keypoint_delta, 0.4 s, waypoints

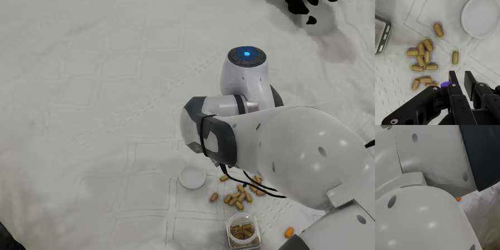R 102 904 598, -1 100 1, -50 -2 87, 15. Camera 1011, 0 79 61, 100 0 0

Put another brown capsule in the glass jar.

R492515508503500492502501502
